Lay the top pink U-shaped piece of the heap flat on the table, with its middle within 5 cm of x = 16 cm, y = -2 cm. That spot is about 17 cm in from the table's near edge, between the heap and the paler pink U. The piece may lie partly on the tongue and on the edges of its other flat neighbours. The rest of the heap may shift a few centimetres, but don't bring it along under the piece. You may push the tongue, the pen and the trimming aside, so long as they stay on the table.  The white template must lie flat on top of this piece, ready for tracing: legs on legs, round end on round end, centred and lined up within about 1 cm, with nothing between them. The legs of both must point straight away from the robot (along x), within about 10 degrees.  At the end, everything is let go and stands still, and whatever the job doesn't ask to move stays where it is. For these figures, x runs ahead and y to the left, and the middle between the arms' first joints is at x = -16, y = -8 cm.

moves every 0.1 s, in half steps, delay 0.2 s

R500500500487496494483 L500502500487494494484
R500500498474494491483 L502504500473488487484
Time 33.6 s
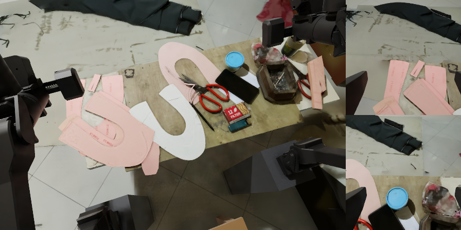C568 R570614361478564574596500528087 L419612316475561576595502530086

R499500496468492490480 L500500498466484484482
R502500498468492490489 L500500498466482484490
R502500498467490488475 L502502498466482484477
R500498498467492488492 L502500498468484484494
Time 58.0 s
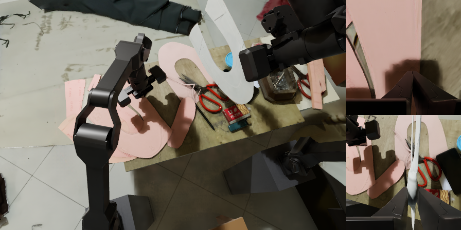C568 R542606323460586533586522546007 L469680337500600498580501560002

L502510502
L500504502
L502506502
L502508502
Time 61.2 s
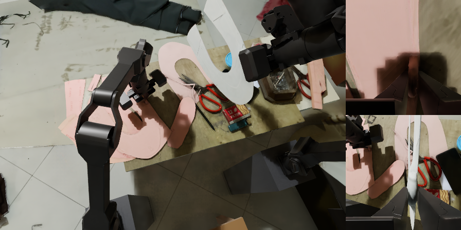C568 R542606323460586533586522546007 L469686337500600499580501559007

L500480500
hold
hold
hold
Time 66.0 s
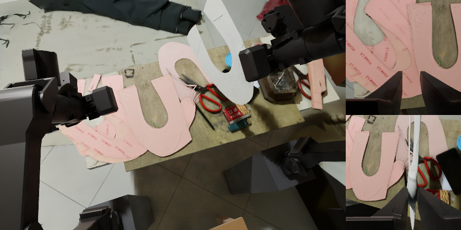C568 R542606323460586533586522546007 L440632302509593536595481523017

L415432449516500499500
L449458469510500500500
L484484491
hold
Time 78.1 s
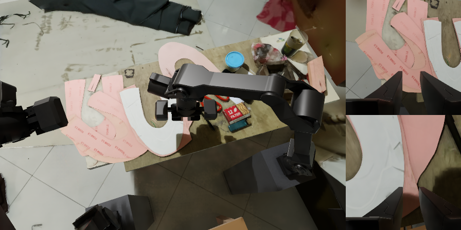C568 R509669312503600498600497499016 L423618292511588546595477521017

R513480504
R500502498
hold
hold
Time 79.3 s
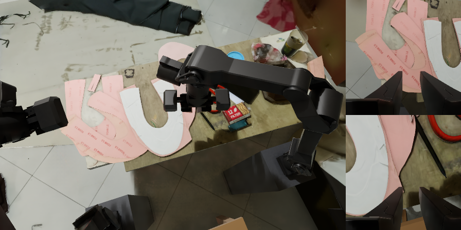C568 R514659314503600498600497500016 L423618292511588546595477521017

hold
hold
hold
hold
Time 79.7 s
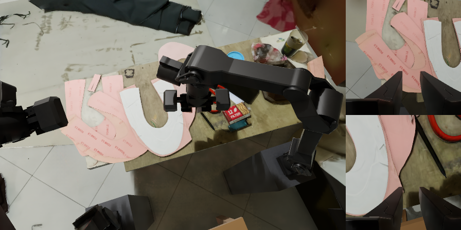C568 R514659314503600498600497500016 L423618292511588546595477521017

done
